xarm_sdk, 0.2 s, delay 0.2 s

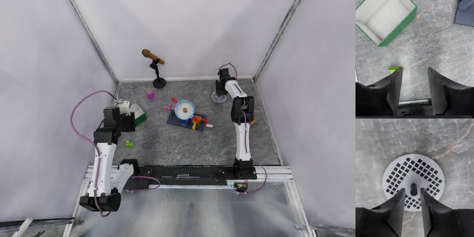R 575 -263 36, 51 -3 -86, -3 -100 2, 26. L 216 296 236, 71 -6 -70, -9 -100 0, 39. Camera -173 0 971, 50 5 -87, 1 -100 -5
right.set_servo_cartesian([574.6, -262.8, 36.2, 178.9, -30.8, -0.9])
right.set_gripper_position(260)
left.set_servo_cartesian([216.0, 296.2, 236.3, -179.6, -45.7, -5.7])
left.set_gripper_position(395)

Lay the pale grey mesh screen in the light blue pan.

right.set_servo_cartesian([574.2, -263.7, 28.2, 179.4, -30.1, -0.1])
right.set_gripper_position(250)
left.set_servo_cartesian([216.0, 296.1, 236.4, -179.6, -45.6, -5.7])
left.set_gripper_position(405)
